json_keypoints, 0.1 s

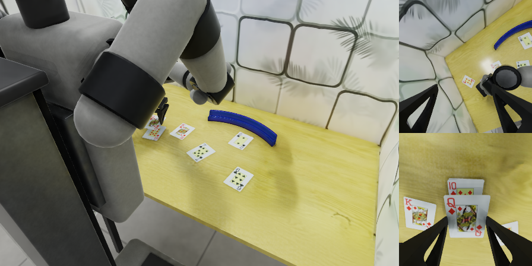R 370 156 51, 0 1 -100, -20 98 1, 60. L 407 154 402, 60 0 -80, -48 -80 -35, 89. Camera -262 -383 644, 68 37 -63, 48 -88 0
{"right": {"points": [369.6, 154.8, 171.2, 378.1, 117.2, 50.7, 362.1, 195.7, 51.8]}, "left": {"points": [334.6, 154.4, 497.6, 380.4, 109.9, 382.2, 432.7, 197.8, 420.8]}}

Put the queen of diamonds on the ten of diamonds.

{"right": {"points": [367.2, 153.3, 162.3, 373.7, 118.3, 42.0, 359.7, 190.3, 42.6]}, "left": {"points": [333.2, 153.1, 495.6, 378.9, 108.6, 380.2, 431.2, 196.5, 418.9]}}
